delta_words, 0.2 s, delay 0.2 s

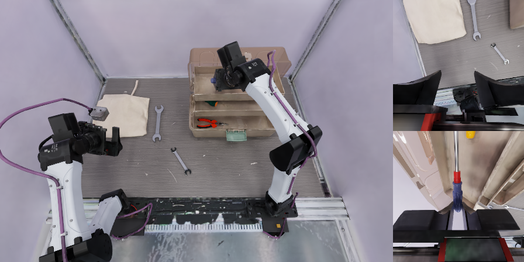R 77 571 559, -4 75 66, 3 66 -75, 22. L -342 648 315, 11 76 64, 98 0 -18, 90. Camera 864, -1 87 49, 100 1 0

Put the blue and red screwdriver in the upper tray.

R right 1 up 6 away 5 tipaway 2 tipleft 1 close 22 L left 1 up 1 away 3 ccw 1 close 1
